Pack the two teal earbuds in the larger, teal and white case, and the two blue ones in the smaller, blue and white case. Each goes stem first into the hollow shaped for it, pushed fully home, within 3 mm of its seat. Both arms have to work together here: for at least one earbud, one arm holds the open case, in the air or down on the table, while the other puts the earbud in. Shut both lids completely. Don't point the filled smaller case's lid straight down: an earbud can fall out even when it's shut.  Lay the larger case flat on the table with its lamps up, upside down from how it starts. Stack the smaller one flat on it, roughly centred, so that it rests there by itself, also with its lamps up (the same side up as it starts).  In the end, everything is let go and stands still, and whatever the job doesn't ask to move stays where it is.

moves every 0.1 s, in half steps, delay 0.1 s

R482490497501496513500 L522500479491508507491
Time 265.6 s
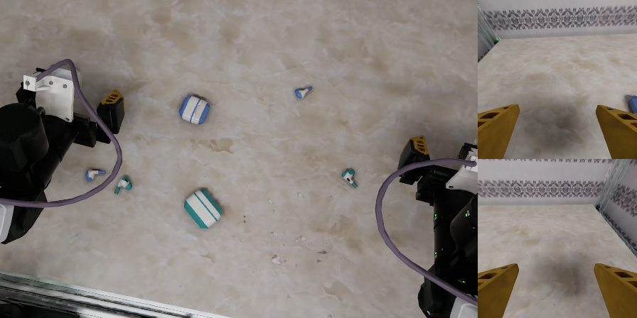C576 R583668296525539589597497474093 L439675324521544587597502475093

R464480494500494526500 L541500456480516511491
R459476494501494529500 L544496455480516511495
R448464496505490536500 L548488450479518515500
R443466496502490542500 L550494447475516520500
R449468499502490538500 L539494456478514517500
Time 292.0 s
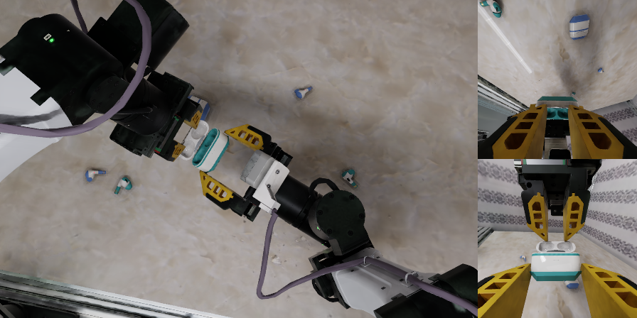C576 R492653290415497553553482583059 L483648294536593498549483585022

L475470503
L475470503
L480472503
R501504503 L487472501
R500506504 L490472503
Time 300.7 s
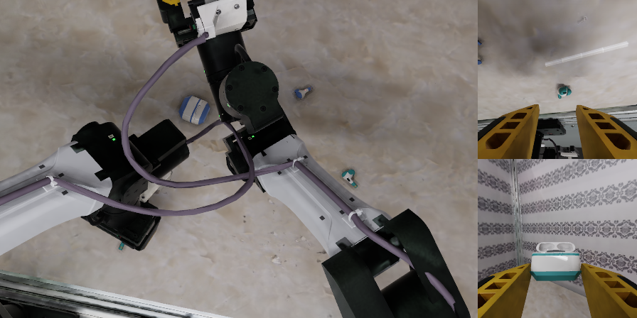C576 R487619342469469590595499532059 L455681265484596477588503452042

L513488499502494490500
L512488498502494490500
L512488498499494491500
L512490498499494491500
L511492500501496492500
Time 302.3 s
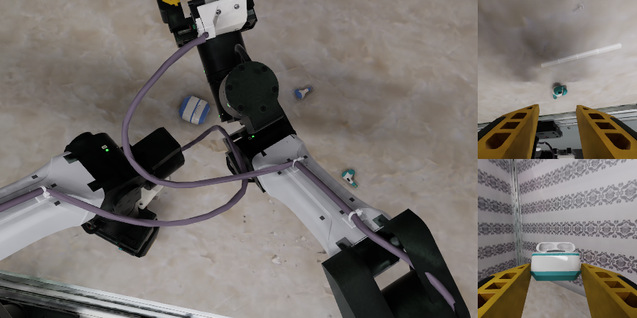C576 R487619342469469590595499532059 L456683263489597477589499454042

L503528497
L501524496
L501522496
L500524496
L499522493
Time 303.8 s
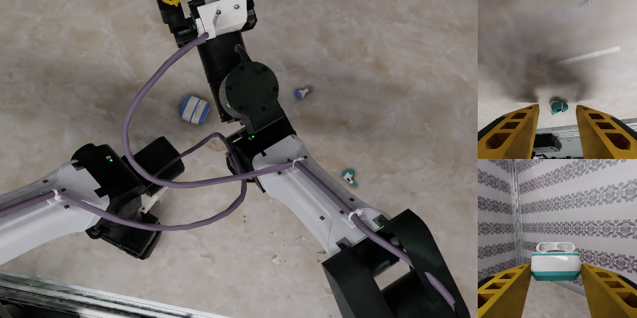C576 R487619342469470590595499532059 L456690262491597478589498455042

hold
hold
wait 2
L500500500500500500495
L500500500500500500495
L500500500500500500494
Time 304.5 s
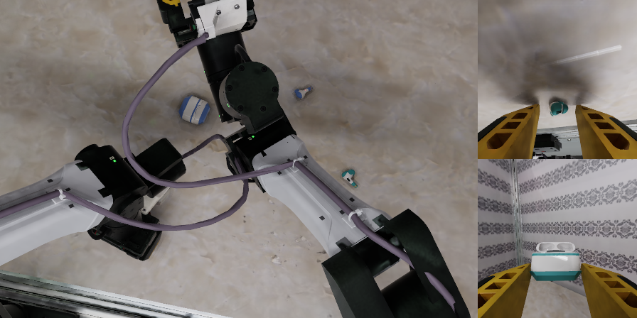C576 R487619342469470590595499532059 L456690262490597477589499455039

L500500500500500500494
L500500500500500500494
L500500500500500500494
L500500500500500500494
L500500500500500500494
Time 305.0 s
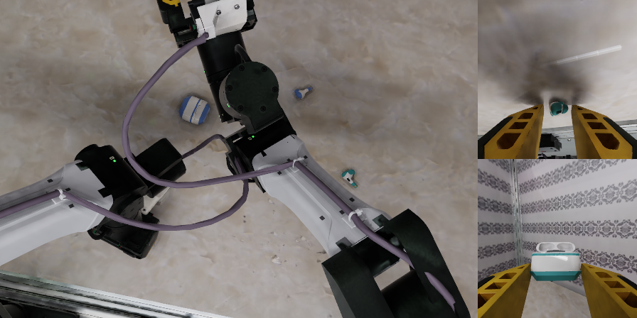C576 R487619342469470590595499532059 L456690262490597477589499455029

L500500500500500500494
L500500500500500500494
L500500500500500500494
L500500500500500500494
L500500500500500500495
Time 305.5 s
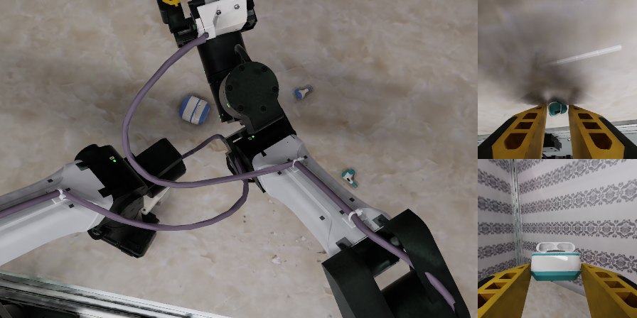C576 R487619342469470590595499532059 L456690262490597477589499455023

L500500500500500500507
hold
hold
L499470502
L500440504
L500436504
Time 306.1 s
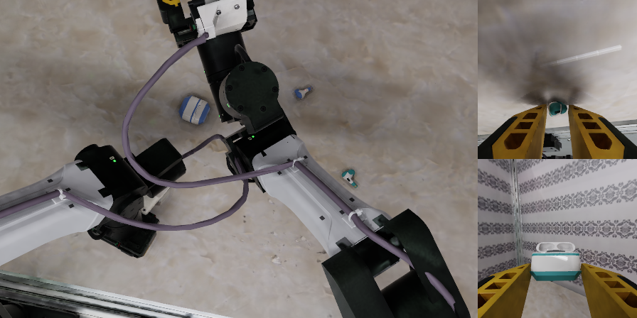C576 R487619342469470590595499532059 L456690262489597476589499455023

L504420523506494496500
L502412538510488496500
L499410545513486494500
L498410558516482493500
L494414564517480496500
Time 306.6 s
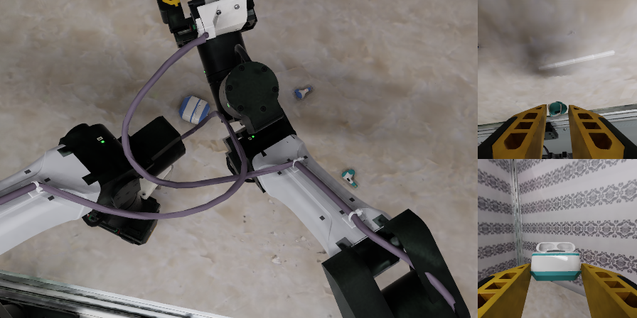C576 R487619342469470590595499532059 L459679267494598480591497459023

L493414571519478495500
L492434551516484498500
L490436552516484498500
L489432558518482499500
L493422577523478496500
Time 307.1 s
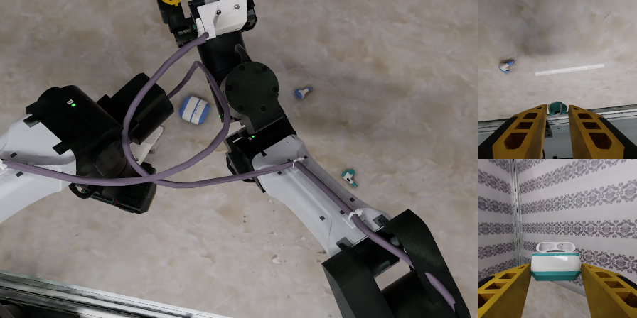C576 R487619342469470590595499532059 L460668279502599487595494470023

L491438561520482497500
R512518486499498497490 L489446558517482500500
R523536470499496493490 L489446560515480500500
R530548458499496491490 L494434579520476497500
R521526470504496495490 L492450563518480499500
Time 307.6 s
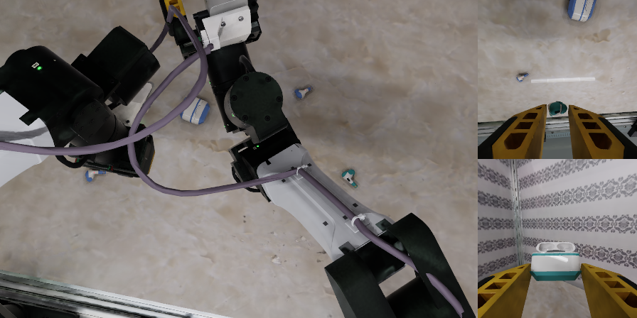C576 R489626338468475591595497532059 L462657291509600499598491482023

R519520473507494494490 L490454563517480500500
R519522469509492493490 L489454569517478500500
R522538461507490488490 L495444588523474496500
R514524471508492490490 L491454570520478497500
R493526491508490490490 L491458570520478497500
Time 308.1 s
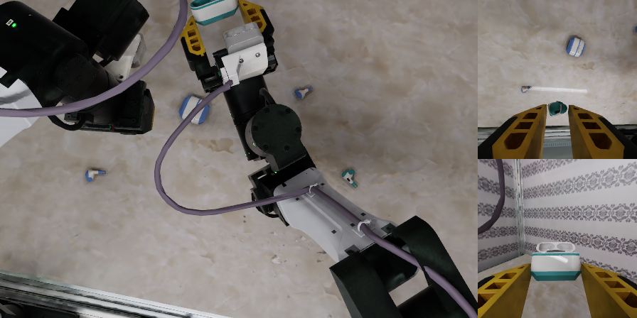C576 R494635333465479591594493534059 L463651302512599508599489492023

R474526505509490489490 L494456579522476498500
R462546513508488486490 L496450595526472495500
R447566530503490482490 L495448604528470494500
R433582542499490482490 L495450604531468493500
R432584546497490481490 L497452604531470493500
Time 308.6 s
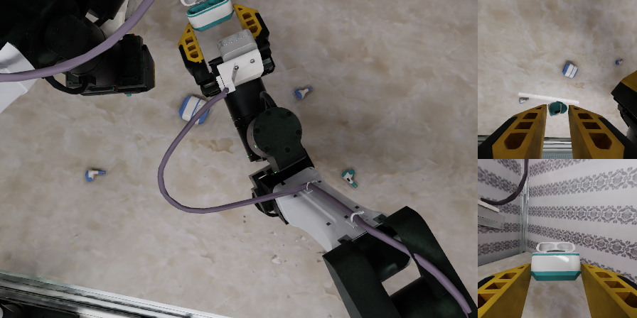C576 R491637334461476589592487537059 L464645314514597518599485504023

R426588545494490483490 L498454607531468493500
R419596547490490481490 L500452617536468491500
R419602545489490480490 L499452616536468491500
R439596529488492482490 L499456614536468491500
R459588516487494484490 L499458610536470491500
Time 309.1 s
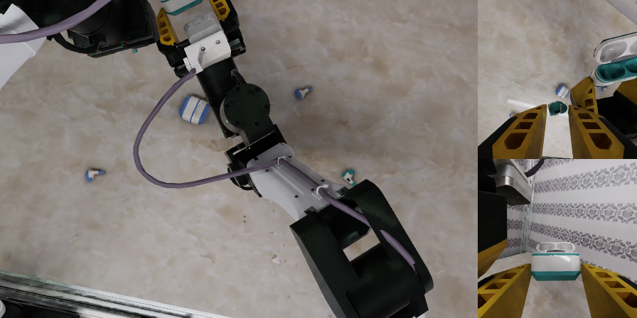C576 R481642342458475587590482539059 L466642329514594530596480518023

R473576508488494487490 L498460601535472493500
R477566508489494489490 L496462589533476494500
R477564508491494490490 L495460576528480494500
R478564506491496490490 L494470562526484495500
R481560505491496490490 L494480552523488496500
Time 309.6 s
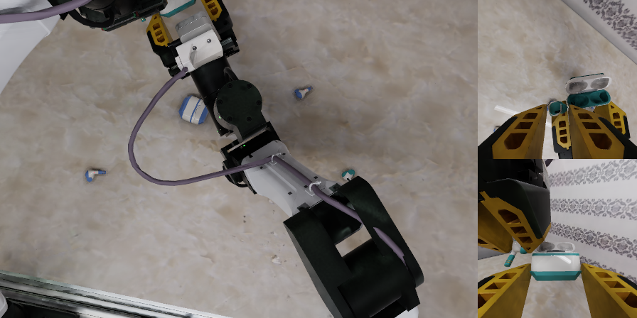C576 R478646344456478587589480540059 L468641340513591540593474528023

R487548501492496493490 L495486545522490498500
R491522501495498496490 L494494541520492499500
L494496536517492500500
R500488500 L497492535517492500500
R501490498 L499492534517492500500
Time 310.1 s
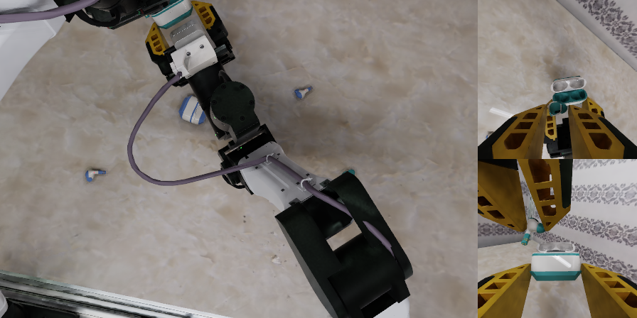C576 R477653344454484587588478543059 L468643342513590542592473529023

R503494499 L495490533517494500500
R503494499 L494490532517494500500
R503494499 L492484529517494500500
R503494499 L492478531517494500500
R503494499 L492474529517494500500
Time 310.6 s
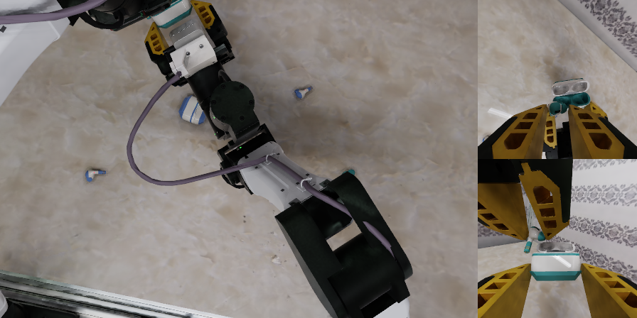C576 R476653344454484587588478543059 L468645343513590542591473530023

R503494499 L492474529517494500500
R503494499 L494476526515496500500
R503494499 L497480518511498500500
R503494499 L498484510507498499500
R503494499 L500486504
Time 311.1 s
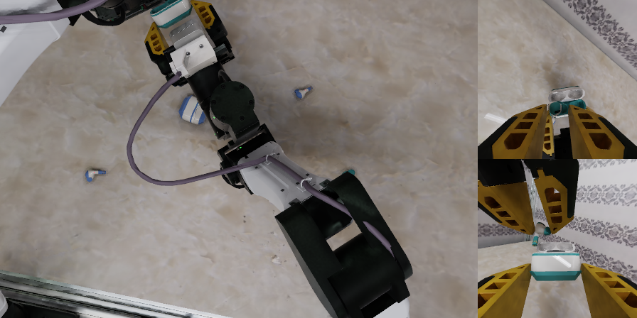C576 R476653344454484587588478543059 L468644346511587547591472530023

R503494499 L499488502
R503494499 L500490500
R503494499 L500490500
R501494498 L500490500
R501494498 L500490500
R501494498 L500490500
R501496498 L500490500
R501496498 L500492500
L501494498
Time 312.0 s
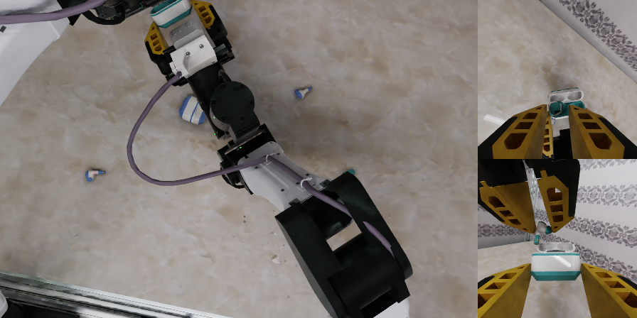C576 R476653344454484587588478542059 L468643346511587548591472530023

L501496498
L501496498
L501496498
R500496500 L499496497
R500496500 L499496497
R500496500
R500496500
R500496500
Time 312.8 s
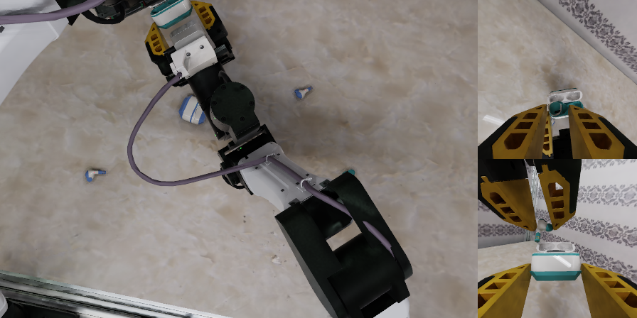C576 R477653344454484587588478542059 L468642346512587549591471530023

R500496500
R500496500
R500496500
R500496500
R500496500 L502508501500498500500
R500496500 L505512504500496500500
L504516506500494500500
L507520503
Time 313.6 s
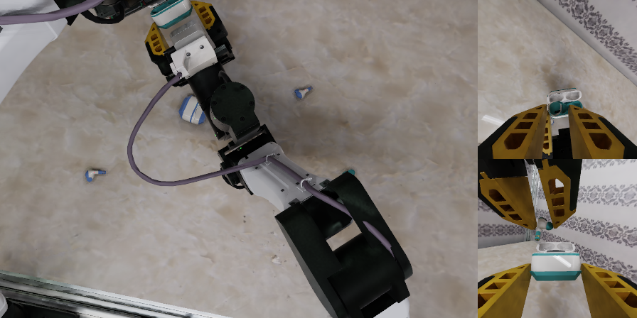C576 R477653344454484587588478542059 L468642346512586549590470531023

R500496500 L510526502
L508526501
L504528501
L503524499
L502522501
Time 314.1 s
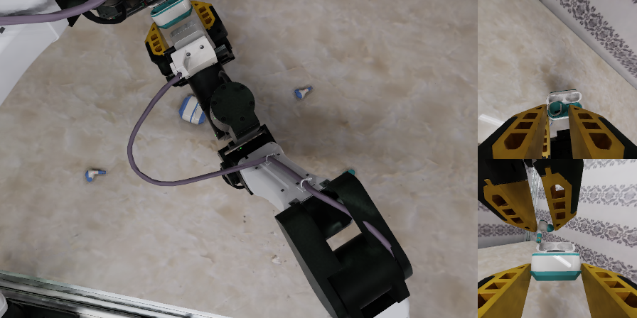C576 R477653344454484587588478542059 L468643347512586549589469533023

L503520499
L503520499
L503516499
L504510500
L502506501
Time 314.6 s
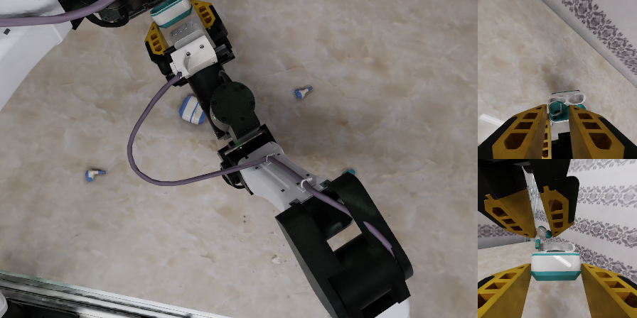C576 R477653344454484587588478542059 L468645346511586549590470533023

L500506500
L500504500
L500504500
L500504500
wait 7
L503502497
L506500496499502502500
L506500496
L503500497
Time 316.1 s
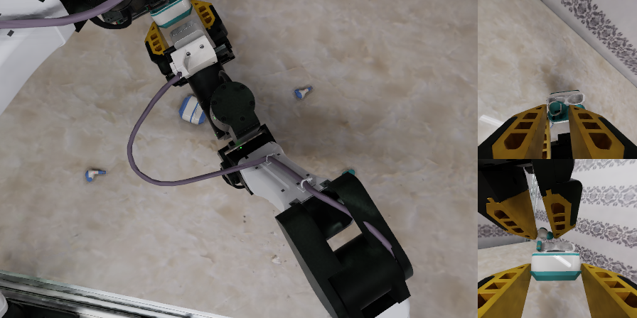C576 R477653344454484587588478542059 L469645346510586550590470533023

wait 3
L501504498
L501506496
L504508495
L504510495
L506514491
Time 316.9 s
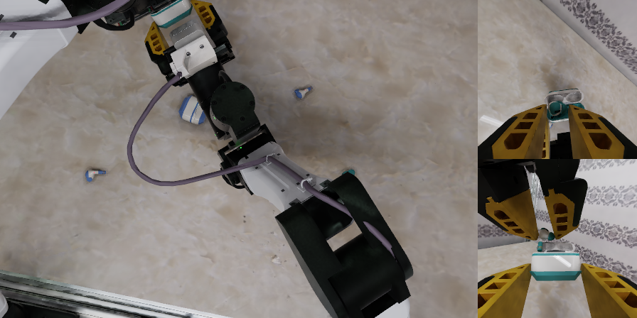C576 R477653344454483587588478542059 L470645346510586550590471532023

L506518490
L506520490
L510514491
L507506494
L506500496
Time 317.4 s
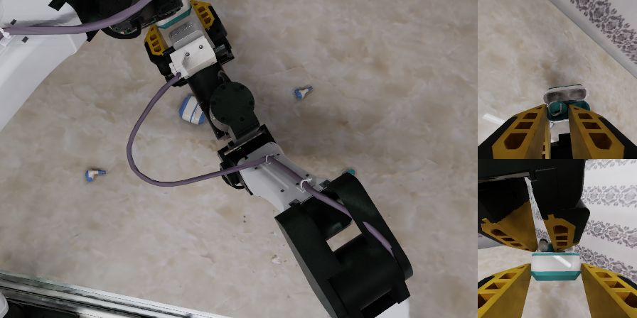C576 R476653343454484587588478543059 L471649345509587549591473532023

L507498494
L505496493
L505498493
L507498494
L505496493
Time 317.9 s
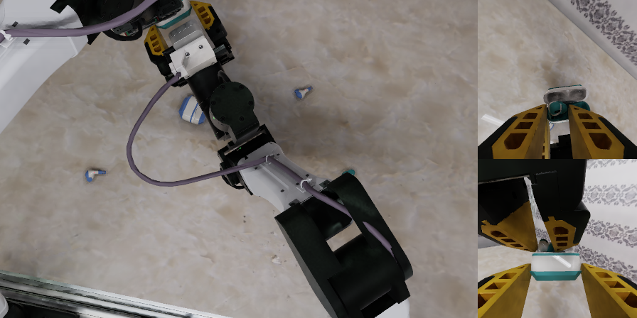C576 R476653343454484587588478543059 L471649345508586550590472533023

L505496493
L505498493
L505496493
L504498495
L504500495
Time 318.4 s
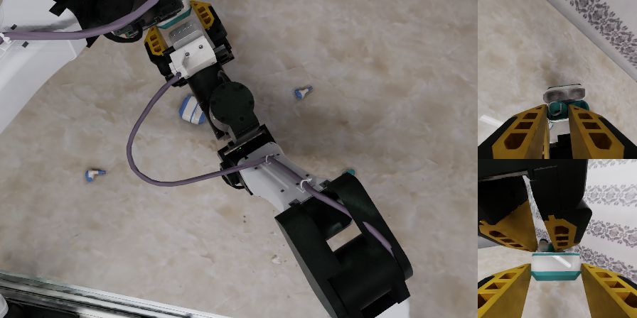C576 R476653343454484587588478543059 L471649344509586550590472533023

hold
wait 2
L501502498500500500514
L501502498500500500507
hold
hold
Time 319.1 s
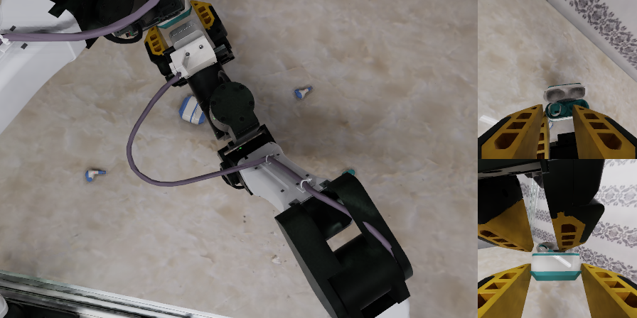C576 R476653343454484587588478542059 L471648344509586551590471532032

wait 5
L495494502
L491484505
L485466509
L479450515
L475428509
R499506502 L473422502500502504500
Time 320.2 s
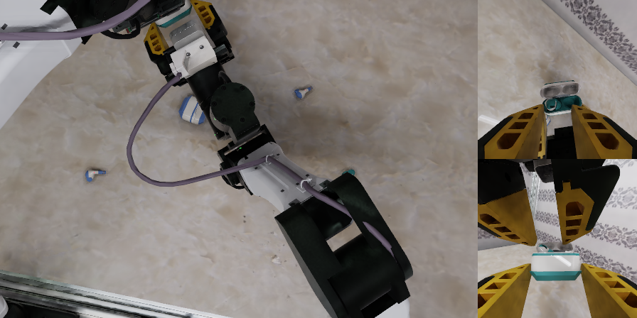C576 R476652343454482587588478542059 L472643344512585551590469531030

R510500474497494497490 L482450491500510506500
R521494448495490496490 L495476485501520507500
R531486424495486496490 L506496479502528505500
R517474442500486500490 L503490486505522504500
R518470440501484503490 L514472493513524499500
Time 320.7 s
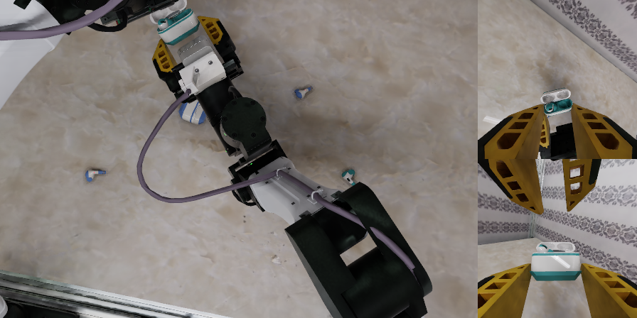C576 R480652336451487586586478546059 L472637340516586548592470524030

R522480435499482502490 L527462496519528495500
R532492420494482498490 L535464493522532494500
R523490443496486500490 L529464503520526493500
R521484442497484501490 L532464506523526492500
R524486436497482501490 L535464505523528492500
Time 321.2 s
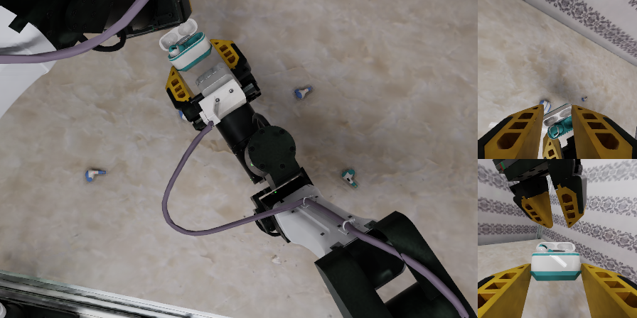C576 R485646323445486582582477552059 L477636335525585547594468508030

R532494420492480499490 L538468498523532492500
R521494442494484500490 L531464504521526491500
R519490441496484500490 L533462505523526492500
R522494434494482500490 L535462505523528492500
R531502418490480498490 L539466499523532490500
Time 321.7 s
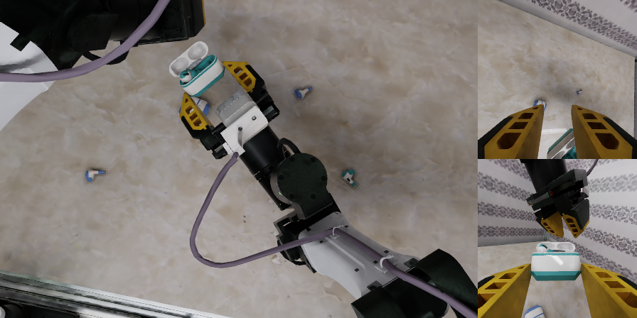C576 R491641309437488577577477559059 L483636332535581546593465489030

R522500440492484499490 L532466502521526491500
R519498441492484499490 L533466503521526491500
R520506435490482498490 L538464502523528490500
R530512419486482497490 L543468496523534490500
R519514441486484497490 L532468500522526489500
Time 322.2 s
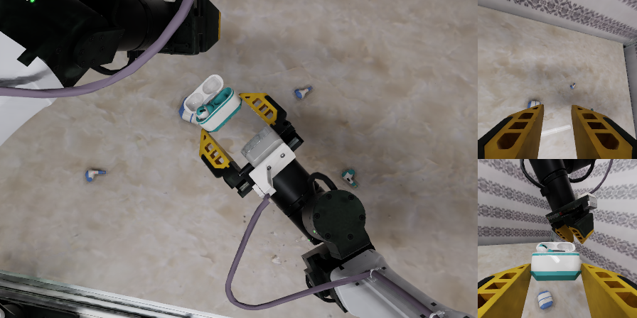C576 R496636297432487572573476565059 L489636328544579543590464474030

R519516443485484494490 L533466503523528490500
R521528437480482492490 L536466502524528488500
R529536423476482490490 L542468498524534488500
R517538442478484491490 L536468502522526489500
R514542443476484490490 L537468500522528487500
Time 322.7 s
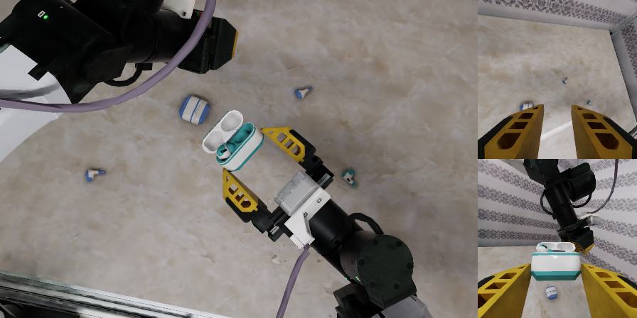C576 R503628282426483565567474570059 L495637323555575537582463456030

R518550440472482489490 L539470499524530488500
R527548427470482488490 L543474494524534488500
R518544445472484489490 L535470499522526487500
R515548446470482488490 L537472500522528487500
R517560442465482486490 L537478500522530487500
